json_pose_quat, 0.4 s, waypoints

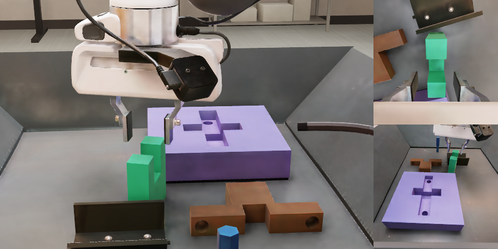R 589 -34 119, -1 0 -100, 96 -28 -1, 51. Camera 599 707 403, -8 -94 -34, -100 9 0
{"arm": {"position": [0.589, -0.034, 0.119], "rotation": [0.003, -0.800, -0.599, 0.002], "gripper": 0.051}}

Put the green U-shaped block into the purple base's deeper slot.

{"arm": {"position": [0.590, -0.031, 0.051], "rotation": [0.004, -0.800, -0.600, 0.000], "gripper": 0.049}}
